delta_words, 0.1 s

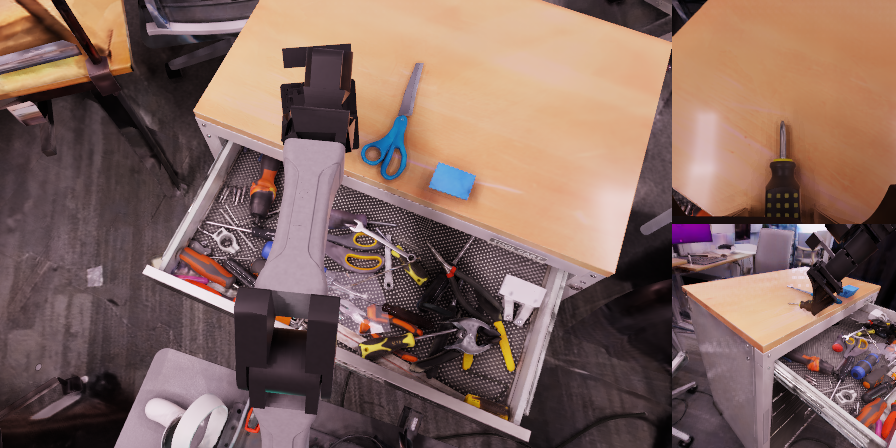R -24 749 418, -7 79 61, 99 1 10, 57. Camera 763, 0 94 34, 100 0 0

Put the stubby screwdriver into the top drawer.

R right 1 up 5 away 10 tipaway 3 close 1
